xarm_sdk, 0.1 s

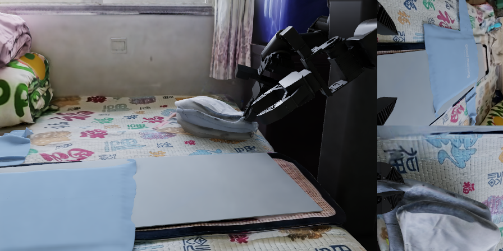R 249 -243 118, 31 -36 -88, -9 -93 35, 13. L 366 231 256, 80 -10 -59, -13 -99 -1, 94. Camera 592 1034 494, -9 -95 -30, -100 10 0
right.set_servo_cartesian([248.6, -243.2, 117.6, 158.3, -19.0, 1.7])
right.set_gripper_position(113)
left.set_servo_cartesian([366.0, 231.4, 255.6, -178.7, -53.9, -8.6])
left.set_gripper_position(850)

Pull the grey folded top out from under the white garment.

right.set_servo_cartesian([254.0, -220.8, 116.6, 158.9, -18.6, -1.9])
right.set_gripper_position(0)
left.set_servo_cartesian([358.8, 218.7, 244.8, -181.3, -50.4, -8.1])
left.set_gripper_position(802)
